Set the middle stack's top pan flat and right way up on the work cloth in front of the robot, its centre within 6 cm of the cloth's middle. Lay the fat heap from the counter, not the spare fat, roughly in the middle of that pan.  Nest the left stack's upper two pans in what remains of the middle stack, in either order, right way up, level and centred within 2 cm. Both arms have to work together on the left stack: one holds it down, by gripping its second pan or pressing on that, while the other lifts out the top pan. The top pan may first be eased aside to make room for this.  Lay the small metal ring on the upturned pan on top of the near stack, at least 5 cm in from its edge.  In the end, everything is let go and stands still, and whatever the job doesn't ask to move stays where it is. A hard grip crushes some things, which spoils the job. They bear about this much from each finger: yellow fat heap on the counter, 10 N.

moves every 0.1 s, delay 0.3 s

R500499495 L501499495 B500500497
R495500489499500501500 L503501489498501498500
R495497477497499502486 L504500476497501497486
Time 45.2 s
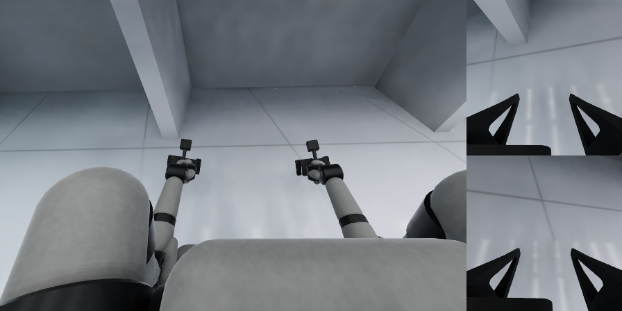C546 R582654384511565575598482500089e571603265 L442652386487563576598521500089e452603267

R495499465495499503486 L504501464495501496486
R496498461495499503482 L503502458494501495482
R494499461495499504490 L503502459494502495490
R494500471497499503491e497506475 L504502470496502496491e501506475
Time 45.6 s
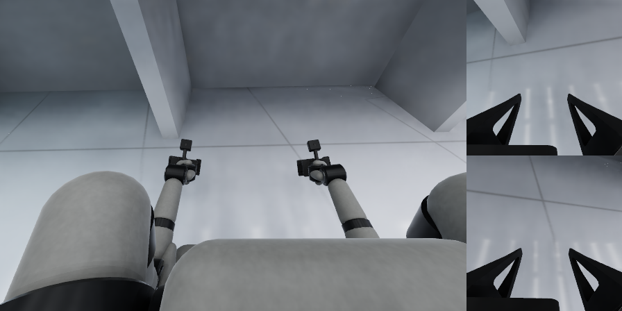C546 R582650377510566574599483501074e573605260 L444650379489565575598518499075e451605261

R495501480498500502500e495505483 L503503480497501498500e504505483
R495503489 L502504490
R496502495 L502501497
R497502498 L501501499
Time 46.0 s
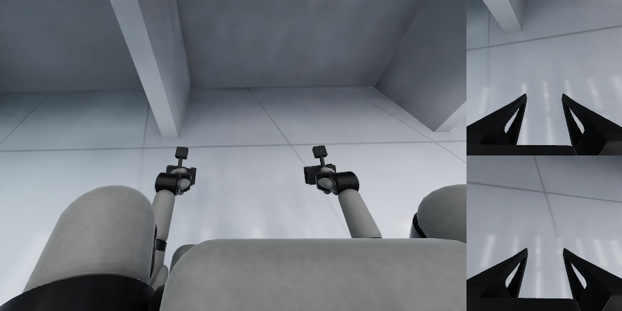C546 R581649366508569572599486503060e574607250 L444650366493570571599514497060e449607251

R497501498
R497502498
R497502498
R498502498
R498501499
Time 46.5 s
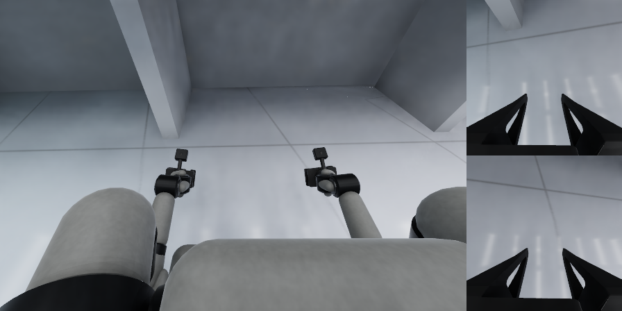C546 R581649365508570571599486503060e574607249 L444650366493570571599513496060e450607250

hold
hold
hold
R500493500e501493500 L500493500e500493500
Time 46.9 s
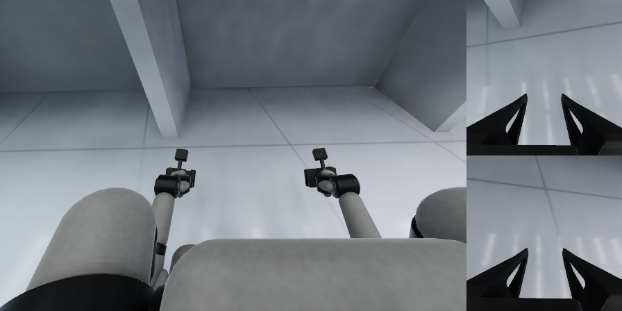C546 R581650365507570571599486503060e573606249 L444650365494571571599513496060e450607250

R500486500e501486500 L500486500e500486500
R500480500e501481501 L501480501e499481500
R500479501e500479501 L500479501e500479500
R501479501e500477501 L501479501e501477500
R500479501e500477501 L501477501e500477500
R500479501e500478500 L501478501e500478500
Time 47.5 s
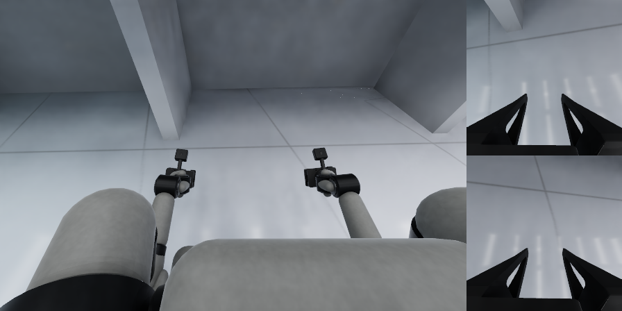C546 R585647364507570571599487503060e579605248 L449647364493571570599513497060e455605248

R500478501e501478500 L501478501e500478500
R500479501e501478500 L501479501e500478501
R501479500e500478500 L501479501e500478500
R501479500e500478500 L501478501e500478501
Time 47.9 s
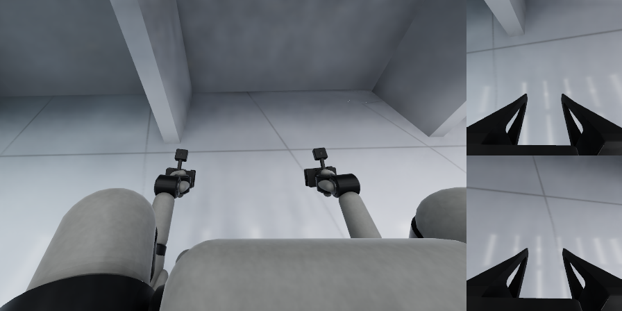C546 R583648367506570571599487505060e578606251 L447649365492571570599513498060e454606249

R500479501e501478501 L501478501e500478500
R500479501e501478501 L501479501e500478501
R501479501e501478501 L500479501e500478501
R501479501e500479500 L500479501e500478500
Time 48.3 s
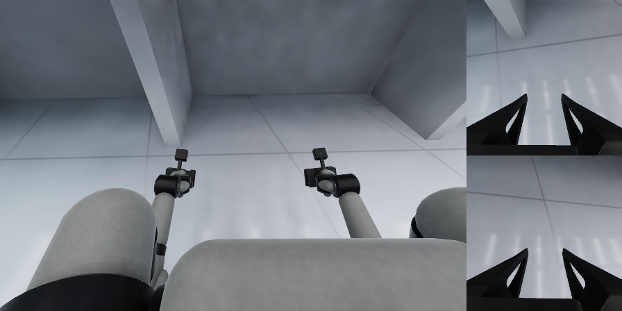C546 R581646363507570571599487503060e574604246 L445647363493571571599513496060e451604247

R500479501e500479501 L501479501e500479501
R500479500e501478500 L501479501e500478500
R501479500e501478500 L500478501e500478500
R501479500e501478501 L500478501e500478501
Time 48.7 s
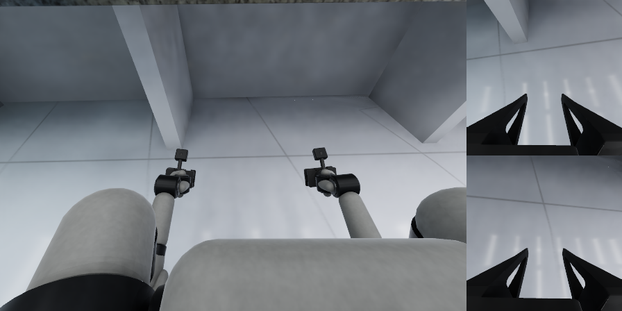C546 R581650368507570571599487503060e574608252 L445650368493571571599513496060e450608252

R500479501e500478501 L500479501e500478500
R500480501e500478501 L500479501e500478501
R501479500e501478500 L500479501e500478500
R500479500e501479500 L500479501e500479500
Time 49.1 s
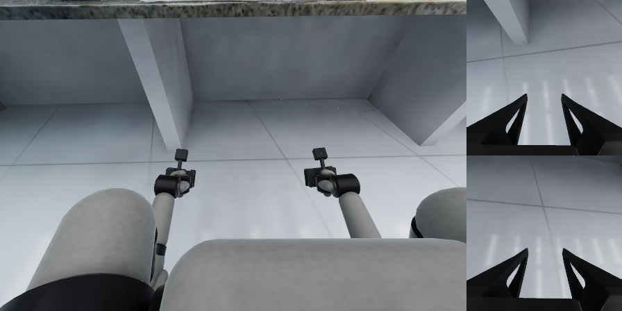C546 R581652363507570571599487503060e574610247 L445653363493571571599513497060e451610247

R500479500e500479501 L500479501e500479500
R501480500e500478501 L500479500e500478500
R500480501e501478501 L500479500e500478500
R500480500e501478501 L500479501e500478500
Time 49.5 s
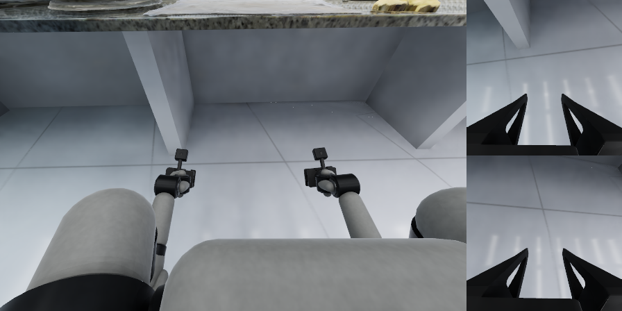C547 R585648364507570571599487503060e579607248 L449649364493570571599513497060e455607248

R501479501e501478501 L500479501e500478500
R501479500e500478501 L500479500e500478500
R501479500e500478501 L501479500e500478500
R500479500e501478501 L501479500e500479500
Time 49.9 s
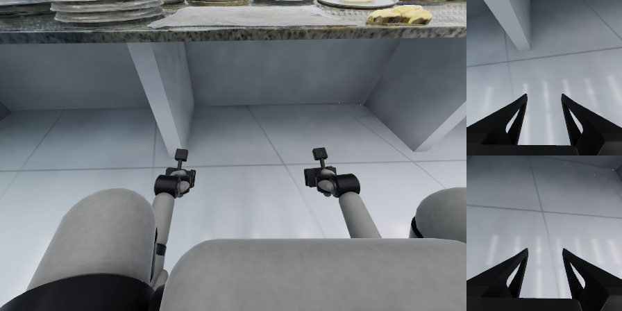C546 R583646366507570571599487503060e576605249 L447647366493571571599513496060e452605250

R500479501e501478501 L501479500e500479500
R500480501e500478501 L501479500e500479500
R501479500e500478501 L501479500e500478500
R501479500e501478500 L501479500e500478500
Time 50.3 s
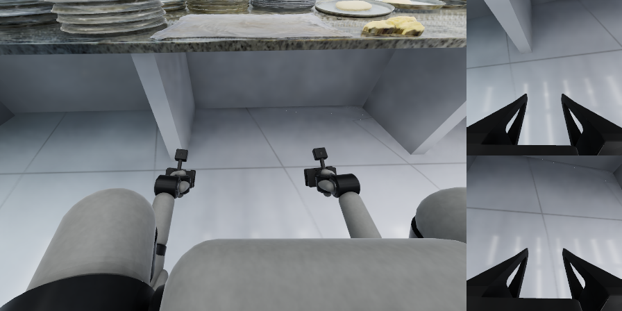C546 R583647365508570571599487502060e576606249 L447648366494571571599513496060e453606249

R500479501e501478501 L501479500e500479500
R500479501e500478501 L501479500e500479500
R501479500e500478500 L501479500e500478500
R500479500e501478500 L501479500e500478500
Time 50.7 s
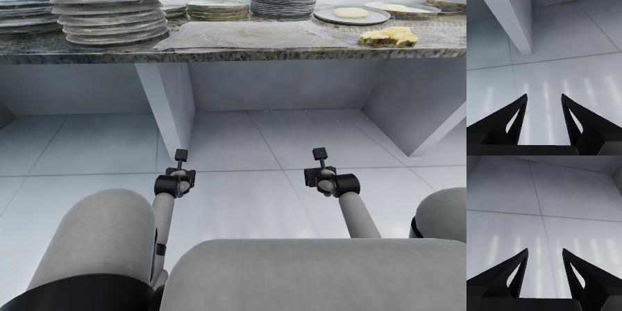C546 R581647365507570571599487503060e574606249 L445648365493571571599513497060e451606249

R500480500e501478501 L501479500e500479500
R501480500e500478501 L501479500e500479500
R501479500e500478501 L501479500e500478500
R500479501e501478501 L501479500e500478500
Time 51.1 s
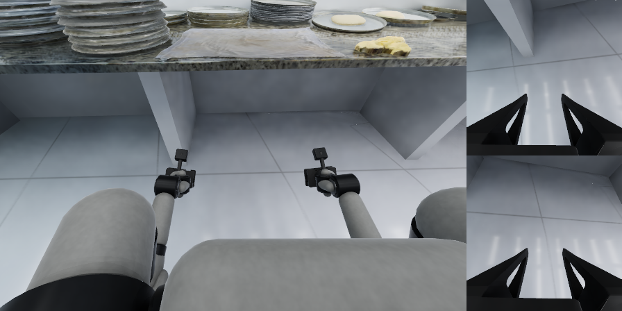C546 R582648367507570571599487504060e577606251 L446649366493571571599513497060e453606250

R500479501e501478501 L501479500e500478500
R501479501e500478501 L501480499e500479500
R501479500e500478500 L501479500e500479500
R500479500e501478500 L500479500e500479500
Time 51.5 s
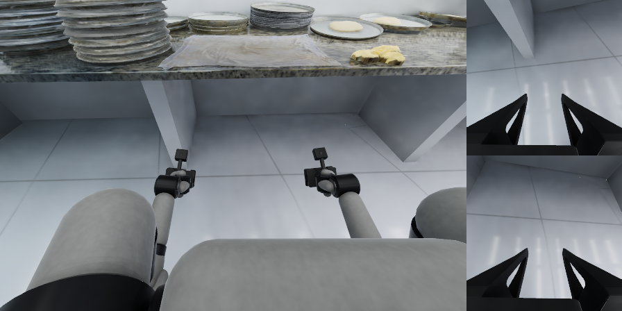C546 R583646366507570571599487504060e578605250 L447647365493571571599513497060e454605249

R500480500e501478501 L500479500e500478500
R501482501e500480501 L501481500e500480500
R501488501e500487501 L501488500e500487500
R500494500e501494500 L500495500e500494500
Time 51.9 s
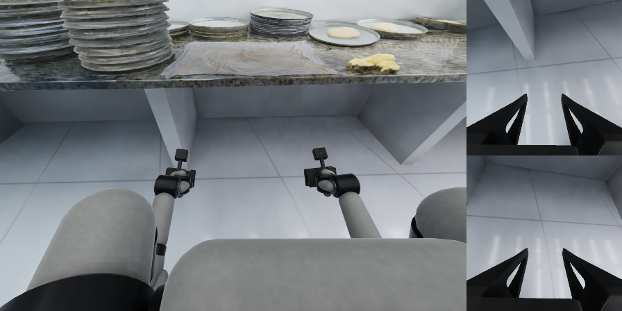C546 R585647367507570571599487504060e579606251 L449648366493571571599513497060e455606250

R500499500e501498500 Le500498500
Re501499501 Le500499500
Re500499501 Le500500499
hold
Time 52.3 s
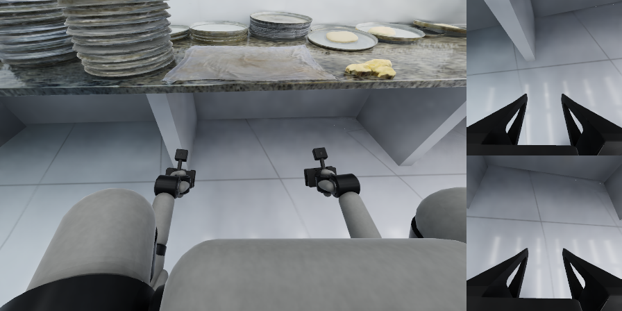C546 R581651364508570571599487502060e574608247 L445652364494571571599513496060e451609248

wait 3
R501493500e501492501 L500492500e500492500
R500486500e501485501 L501485500e500485499
R500480500e500480500 L501479500e500480500
R500478500e500479500 L500478500e500479500
R500478500e500478500 L500477500e500478500
R500478500e500478501 L500477500e500478500
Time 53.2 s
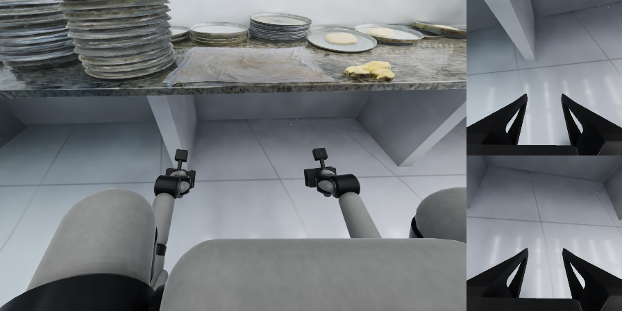C546 R583647366508570571599487502060e575605250 L447648367494571570599513496060e452605251

R500478500e500478500 L500477500e500478500
R500478501e500479501 L500477501e500479500
R500478501e500479501 L500477501e500479500
R500478500e500478500 L500478500e500479499
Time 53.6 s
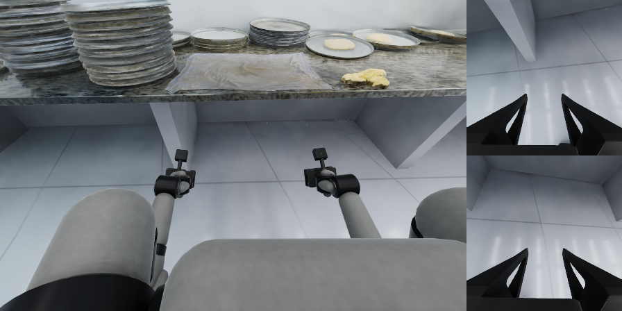C546 R586647367507570571599487503060e579605251 L450649367494571570599513496060e455606252

R500478500e500478500 L500478500e500478499
R500478500e500478500 L501477500e500478500
R500479499e500478500 L501478500e500478500
R500479499e500478500 L500478500e500478500
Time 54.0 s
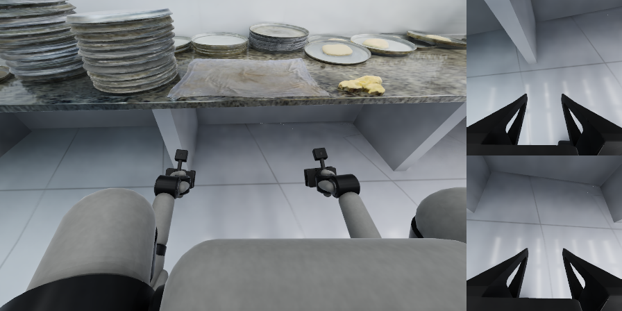C546 R581645368507570571599487504060e575603251 L444646366493571570599513497060e451603250

R500478500e500479500 L500477500e500479500
R500478500e500479501 L500478500e500479500
R500478500e500479500 L500478500e500479500
R499478500e500478500 L500478500e500478500
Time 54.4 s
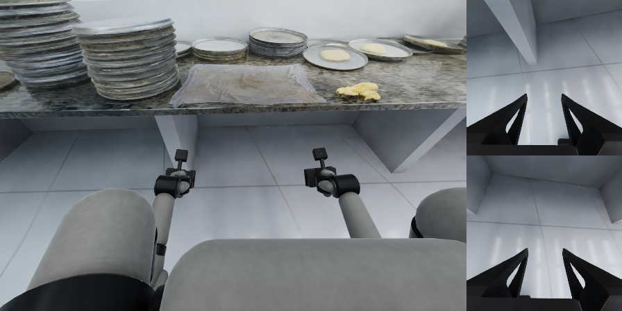C546 R582646368507570571599487503060e576604251 L446648367493571570599513496060e452605251

R499478500e500478501 L500477500e500478500
R500478500e500478500 L500477500e500478500
R500478500e500478500 L500478500e500478500
R500478500e500478500 L501478500e500478500
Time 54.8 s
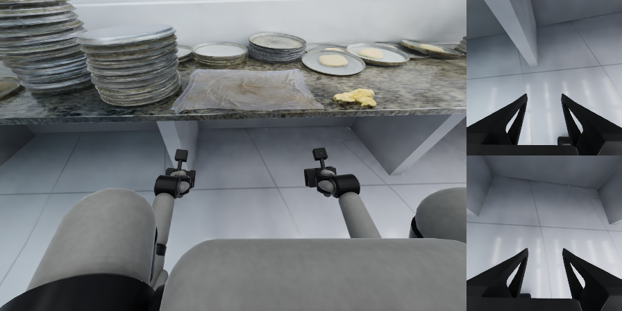C546 R581645364507570571599487503060e575603247 L445646363493571570599513497060e451603247

R500478500e500479500 L501478500e500479500
R499478500e500479500 L500478500e500479500
R499478500e500479500 L500478500e500479500
R500478500e500478500 L500478500e500478500
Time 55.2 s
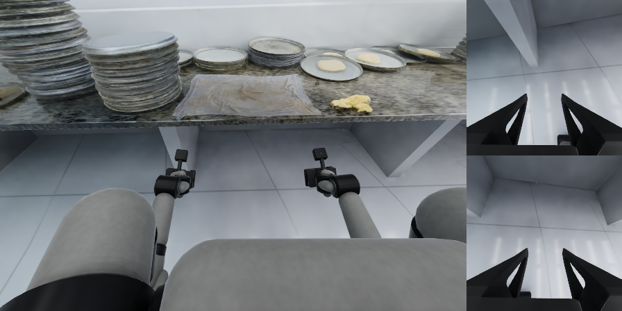C546 R586646365507570571599487503060e580604249 L450647364493571570599513497060e456604249

R500478500e500478500 L500478500e500478500
R499478500e500478500 L500477500e500478500
R499478500e500478500 L500478500e500478499
R500478500e500479500 L500478500e500478500
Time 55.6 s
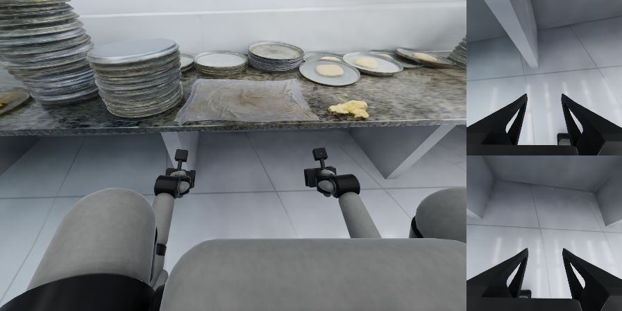C546 R585650365507570571599487503060e579608248 L448651364493571570599513497060e455608248

R500478500e500479500 L500478500e500479500
R499478500e500479500 L500478500e500479500
R499478500e500478500 L500478500e500478500
R500478500e500478500 L501477500e500478500
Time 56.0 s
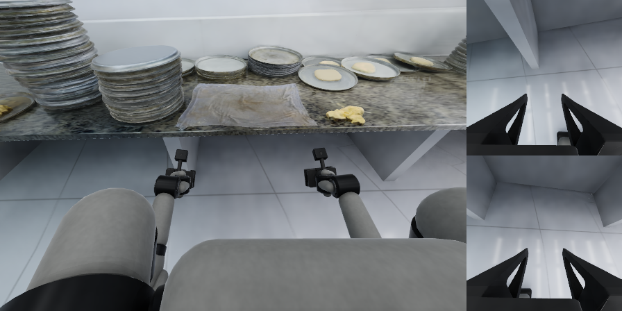C546 R584646366507570571599487503060e578604250 L448648366493571570599513496060e454604250

R500478500e500478500 L500478500e500478500
R499478500e500479500 L500478500e500478500
R500478500e500479500 L500478500e500478500
R500478500e500479500 L500478500e500478500
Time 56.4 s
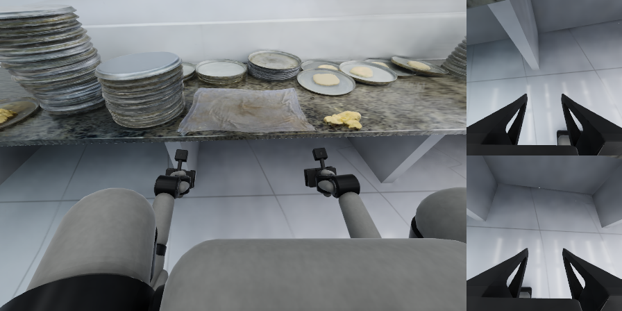C546 R582647367507570571599487503060e575605251 L446648367493571570599513496060e452605251

R499478500e500478500 L500478500e500478500
R500478500e500478500 L500478500e500478500
R500479500e500478500 L500478500e500478500
R500479500e500479500 L500478500e500479500
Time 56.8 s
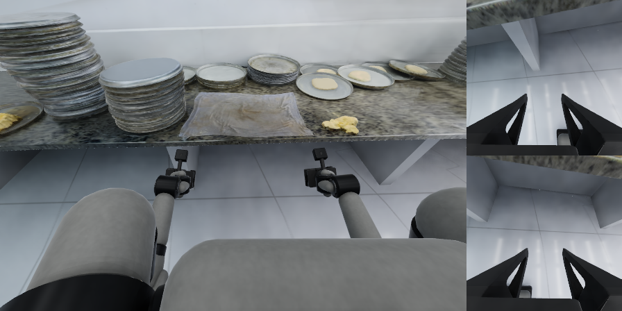C546 R584645367507570571599487504060e578603251 L447646366493571570599513497060e454603250

R500479500e500479500 L500478500e500479500
R500478500e500479500 L500478500e500479500
R500478500e500478500 L500478500e500478500
R499478500e500478500 L500477500e500478500
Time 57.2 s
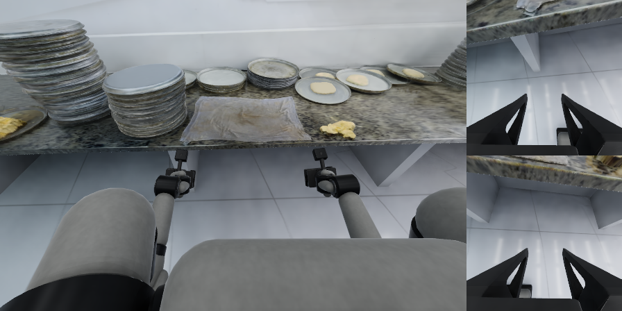C547 R587649365508570571599487502060e579607249 L451650366494571571599513495060e455607250

R500478500e500478500 L500478500e500478499
R500478500e500478500 L501478500e500478500
R500480500e500481500 L501480500e500481500
R500487500e500488500 L500487500e500488500
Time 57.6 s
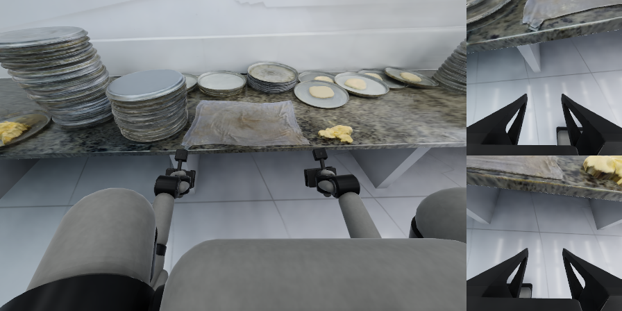C546 R580649368507570571599487503060e574607252 L444650368493571570599513497060e450608252

R499495500e499493500 L500494500e500493499
R499496500e499495500 L500497500e501495499
R500496500e500496500 L500497500e500496499
R500498500e500498500 Le500498499
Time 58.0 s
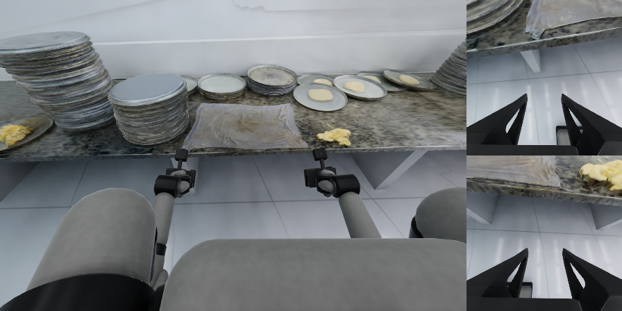C545 R585647368508570571599487501060e576605252 L449647371495571570599513494060e452605255

hold
hold
hold
hold
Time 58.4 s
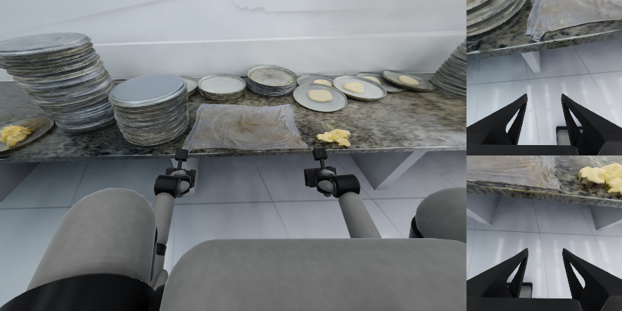C547 R583649367506570571599487505060e580606251 L447649365492571570599513498060e454606249

R497495498498496499500 L499492500500502502500
R495492496496493498500 L498484501500504504500
R489483492491485495500 L496465502500509509500
R485473491488478493500 L495448505501513513500
R483464490486473491500 L494432507501517517500
R483462487484471489500 L493427506500519520500
R482461486484470489500 L492424506501519521500
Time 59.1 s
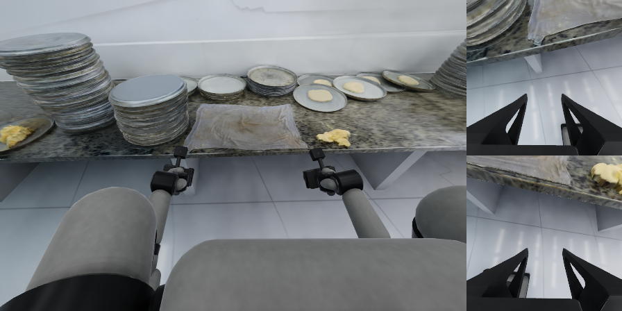C547 R579645363497578562595484525060e589600254 L446639365492570571597522489060e446602250

R486460487484470489500 L492424505501519521500
R488460487484470488500 L493425505500517519500
R489458488484471488500 L493422507500515519500
R495458491487472488500 L496420508501515518493e466424517
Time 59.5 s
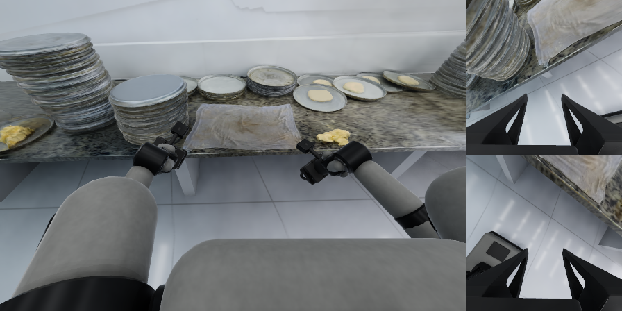C547 R569632356487592537572484567060e607578266 L444611367493568573581546464060e427586255

R499458494489472488500 L497421507501514517493e472420512
R514467490492473491500e503433502 L496420507501514517493
R528476487495474493500 L498421507500514516500
R554490478497476494493 L498422507500513517494
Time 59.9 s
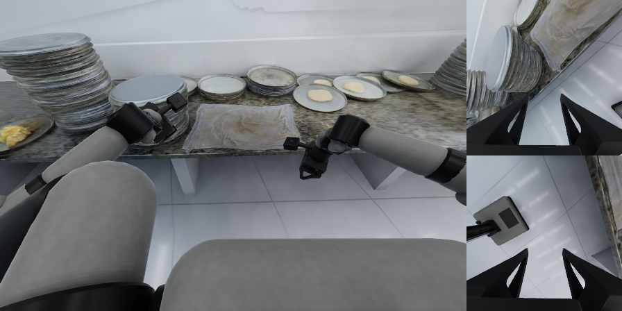C547 R562619347491599508534496594060e614548276 L441581370492567574559563449053e413559260

R566501471498476497493 L497422507501513516500
R574506467499478498491 L495430506501511515500
R574508466499478498495 L495441505500509513500
R575508467500477497493 L497458503501506509500
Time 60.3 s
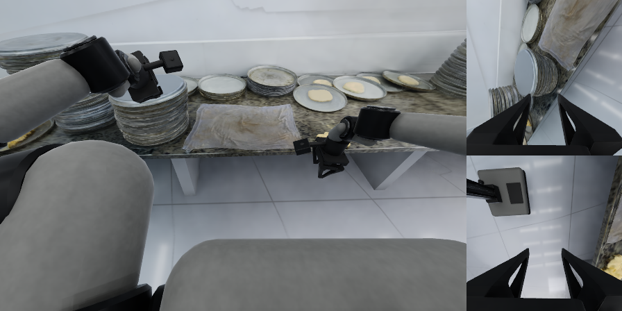C547 R577614340495600501494498600053e617528269 L442550373494565576532573440046e410533261

R574508467500477498500 L498472502501504505500e503483496
R565506471500479499494 L500489500499502502500
R559505474500482498500 L498495499
R540502483500487499500 L500497499
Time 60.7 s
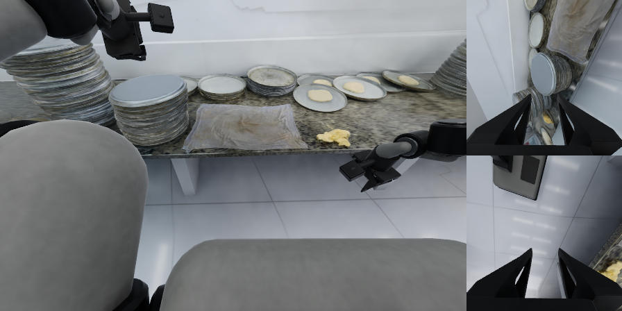C547 R604617327495600499458499591043e620517255 L441532375493563577516577438046e411521259

R526502489500492499500
R511501496500496500500
R504500499
R502499501
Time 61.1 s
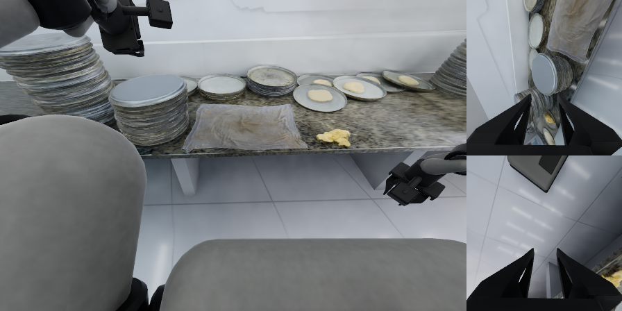C547 R622619319497600498441500581039e620515253 L441531375493563577515577438046e411520259

R502499501
R502499501
hold
B505500500
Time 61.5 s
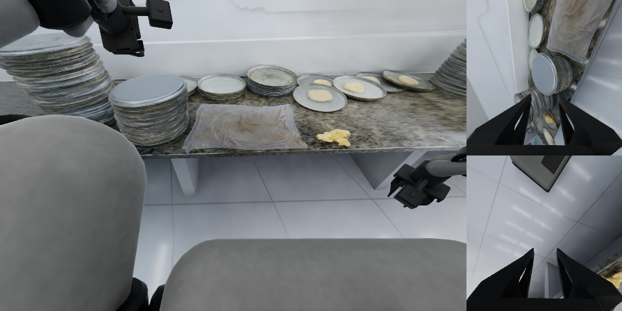C547 R623619319497600498441500581039e620515253 L440531375493564577515577438046e411520260

B510501501
B515501501
B518501500
B519501500
B519502500
B519502500
B519502501
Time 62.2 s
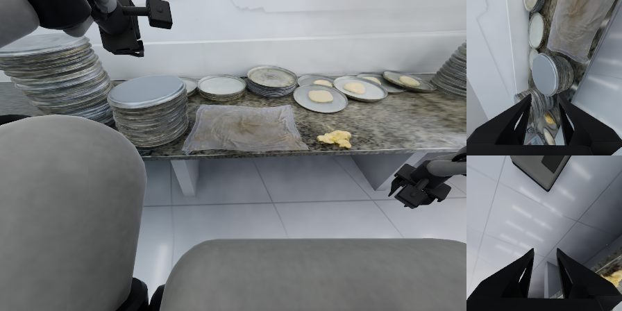C546 R623620320497600498442500581039e619516253 L441532378494564577515577438046e410521263

B519502501
B519502500
B519502500
B519502501
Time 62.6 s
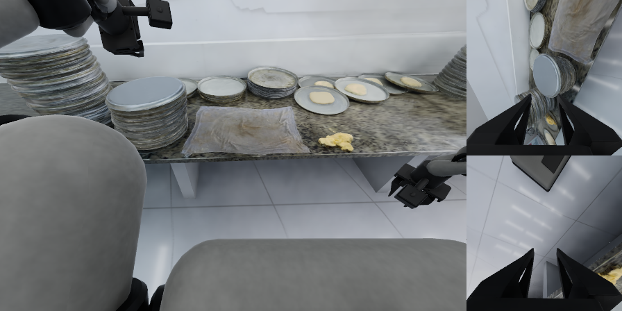C546 R622621317497600498442500582039e618517251 L440533376494564577514577438046e409522261

B519502501
B519502500
B519502500
B519502500
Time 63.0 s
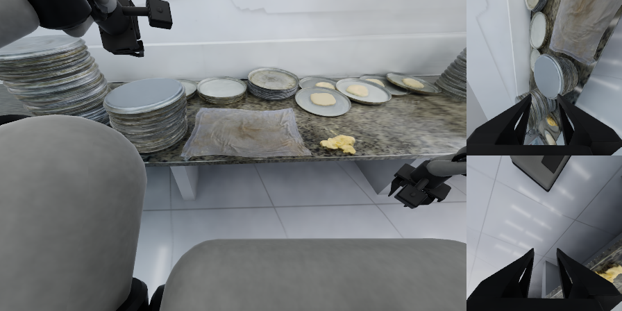C546 R622619323497600498441500580039e619515256 L439531378493564577516577438046e410520262

B519502501
B519502501
B519502500
B519502500
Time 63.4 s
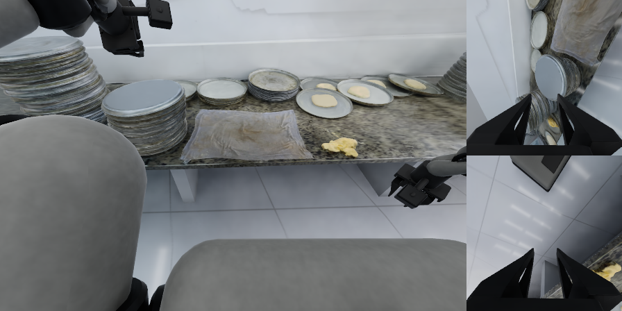C546 R626618321497600498442500582039e621514254 L444530380494564577514577438046e412519264

B519502501
B519502501
B519502501
B519502501
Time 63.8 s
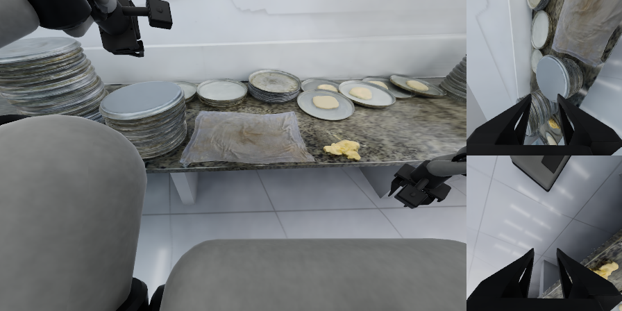C546 R624623314497600498443500582039e620519248 L443535374494564577514577438046e411524258

B519502500
B519502501
B519502501
B519502500
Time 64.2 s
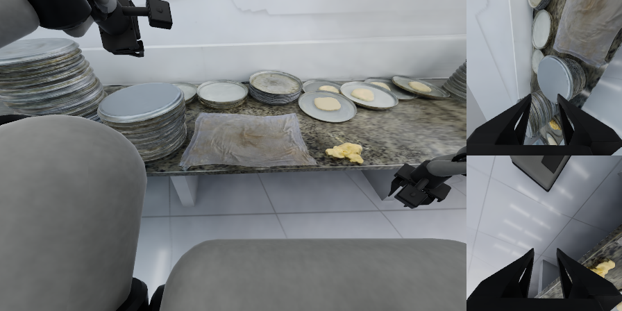C546 R627620321497600498441500581039e623515255 L444532378493564577515577438046e414520262

B519502501
B519502501
B519502501
B519502501
